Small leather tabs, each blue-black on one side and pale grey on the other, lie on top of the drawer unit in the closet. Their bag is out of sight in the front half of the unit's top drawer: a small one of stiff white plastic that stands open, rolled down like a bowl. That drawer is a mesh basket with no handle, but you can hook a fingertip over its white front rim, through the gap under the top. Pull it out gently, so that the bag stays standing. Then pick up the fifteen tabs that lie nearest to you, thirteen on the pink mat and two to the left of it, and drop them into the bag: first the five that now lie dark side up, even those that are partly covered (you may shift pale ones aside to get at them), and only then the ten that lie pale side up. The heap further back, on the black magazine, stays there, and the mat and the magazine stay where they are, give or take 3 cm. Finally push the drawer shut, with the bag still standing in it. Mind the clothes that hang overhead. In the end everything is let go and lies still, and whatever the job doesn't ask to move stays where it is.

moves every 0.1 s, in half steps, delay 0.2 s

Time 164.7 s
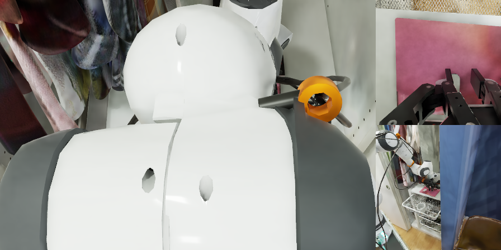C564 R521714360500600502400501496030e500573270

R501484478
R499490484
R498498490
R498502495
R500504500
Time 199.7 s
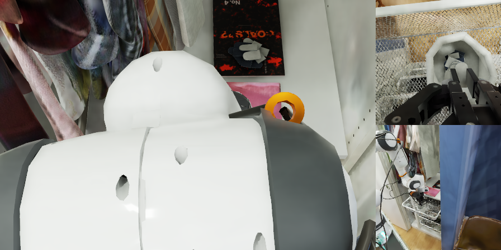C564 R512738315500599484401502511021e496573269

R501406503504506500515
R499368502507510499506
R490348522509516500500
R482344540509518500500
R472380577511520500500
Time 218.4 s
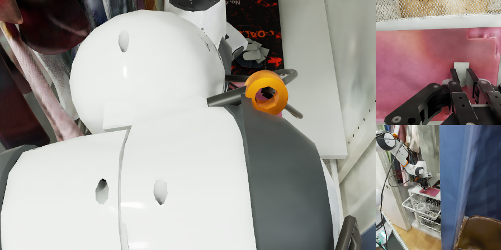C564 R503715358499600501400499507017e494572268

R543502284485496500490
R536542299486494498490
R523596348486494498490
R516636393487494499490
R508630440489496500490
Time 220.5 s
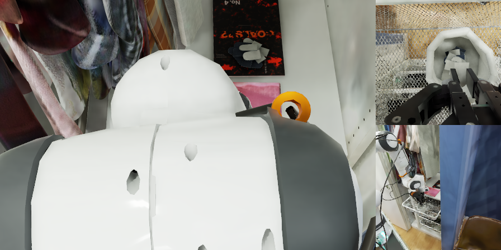C564 R512738317500599485400501504017e497574270

hold
hold
hold
hold
R502500501500500500514
R502500501500500500513
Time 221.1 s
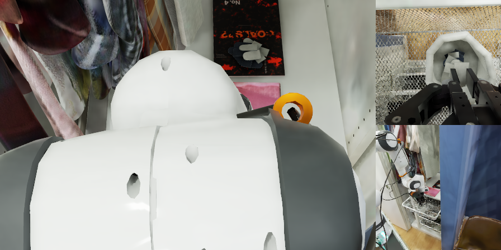C564 R512738316500599485400501504017e498573269

R502480501502498496513
R502458501501498492506
R503424484501496487500
R499396464502496481500
R495404425503496479500
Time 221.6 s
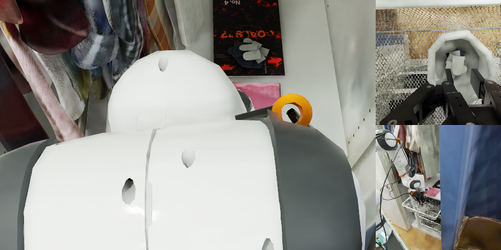C564 R513735316501599485400502504030e497571267

R489424389505496478500
R488456363505496478500
R491478355508496477500
R490504363512496479500
R488522372513496482500
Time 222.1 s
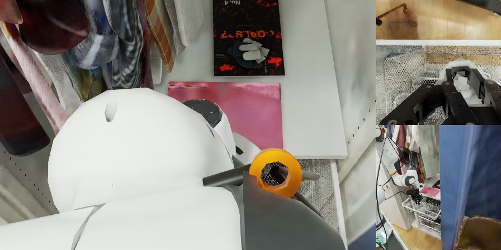C564 R514722301516597484401516500030e491560252

R489562418513496482500
R493594462513494482500
R507598503511494481500
R515596524508494477500
R517572536508496482500
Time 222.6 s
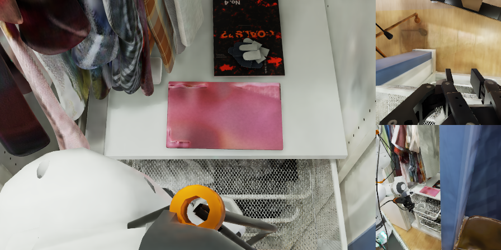C564 R511728279526596488403526499030e483560248

R512548547509498489500
R506530555513498495500
R499518561516500499500
R496514571521500498500
R499512581522500499500
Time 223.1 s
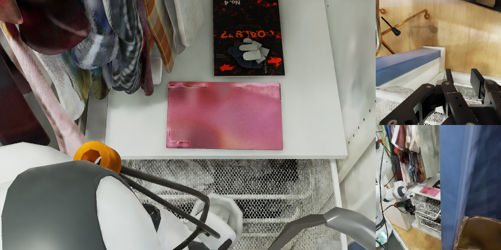C564 R513737281534594490406534497030e470572258

R500512597528498497500
R503512609530498496500
R504514622535498496500
R503514638537498495500
R504514651539498496500
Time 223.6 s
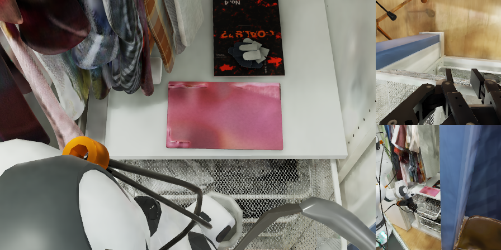C564 R513738291533594500406533502030e468575259

R503514657541496497500
R504512656541496497500
R503512653541496497500
R503512644537496495500
R502512637537496495500
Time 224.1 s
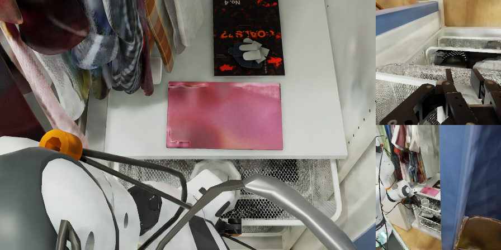C564 R513738312533593518406532509030e463582263

R501512623533496495500
R500510612530496496500
R498508596526496496500
R497506584523494497500
R494506572521494498500
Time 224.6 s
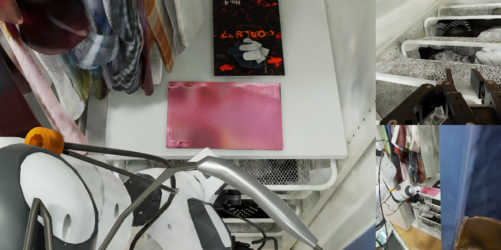C564 R514739329535588532406531515030e459592267

R493506563519494498500
R494506557516494499500
R493504549514494498500
R493504545513494500500
R492502538512494499500
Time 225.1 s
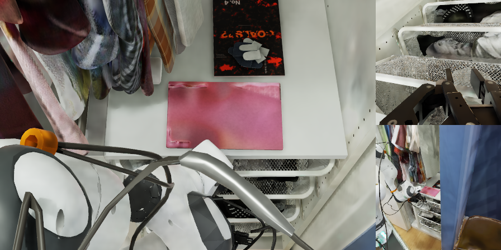C564 R514740335535586537406531517030e457596268

R491502535511494500500
R491502533509496500500
R492502532509496500500e482530501
R491502529509496500500e483528499
R493502521507494499500
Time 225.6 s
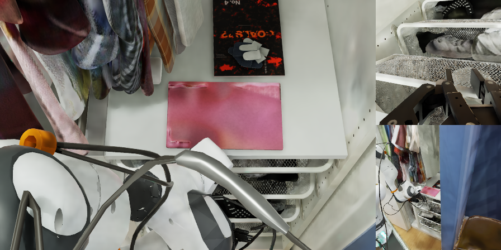C564 R514740337535585539406531517030e457598268

R493500516504496500500
R493498515
R493496515
R494494513
R494494513
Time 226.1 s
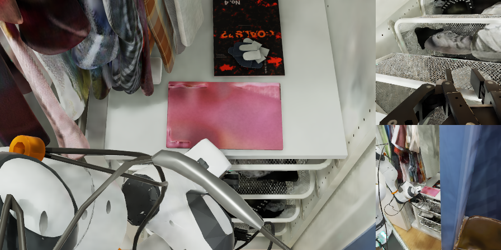C564 R514741339535584541406531517030e454601268

R494494513
R496490500
R495486487
R494474460502498501540
R494464436502498501540
R496444421500500500540
R499432410496502500540
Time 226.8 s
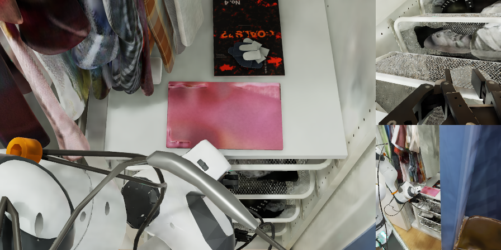C564 R514739339535583543406531516037e453601267

R501420406493504501539
R500410408492506503530
R499422416491504505521
R497440420489504506512
R499466429487502505500
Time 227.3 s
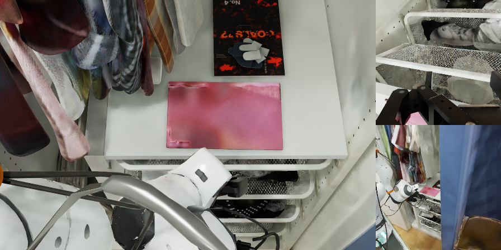C564 R514727333536581547407532517081e449594259

R502486437486502502500
R503498444484500501500
R503502451485500500500
R504502453485500500500
R504504453485500500500
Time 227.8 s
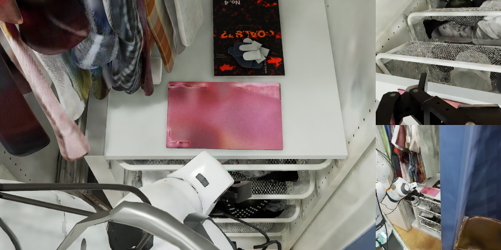C564 R513721329534581548406529518088e451586255

R500500461488500501500
R494498475492500503500
R490496489
R490498498
R494500504
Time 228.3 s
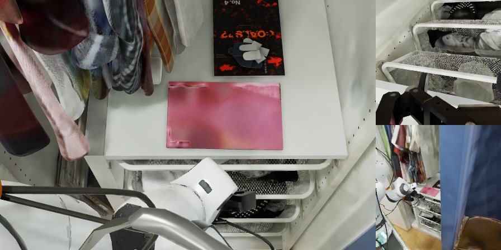C564 R514721323535583542406531517088e453583254

R498502504
R503504503
R503504503
R505504504
R505504504
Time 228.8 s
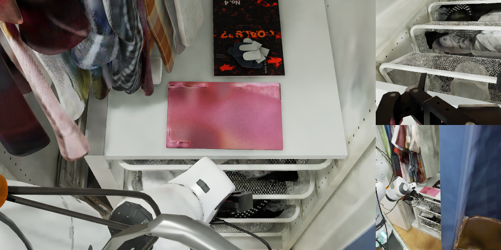C564 R513721323534584542406530516088e454581253

R505502504
R505502504
R505502504
R505504504
R502502505
R502502505
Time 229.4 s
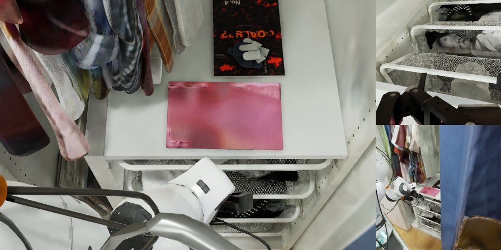C564 R513721323534584542406530517088e454581253

R499500506
R498500505
R498500504
hold
hold
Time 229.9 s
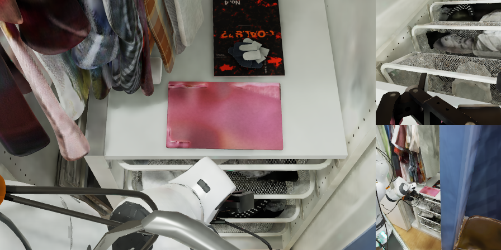C564 R513721323535584542406531516088e454582254

hold
hold
hold
hold
hold
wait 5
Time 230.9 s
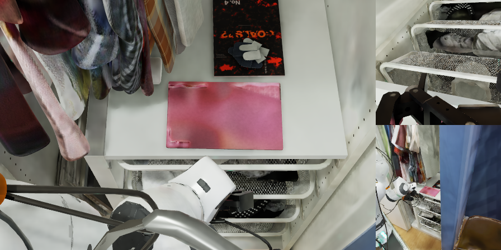C564 R513721323535584542406530516088e454582254

hold
